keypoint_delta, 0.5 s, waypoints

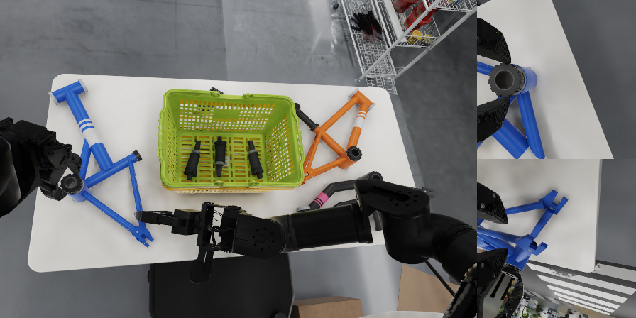R -87 816 139, -82 53 20, -56 -81 -18, 37. L -269 802 208, 2 100 -4, 29 3 96, 50. Camera 894, 18 92 35, 98 -20 0

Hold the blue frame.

R496503500482473493520527506 L500504500496499486505500515
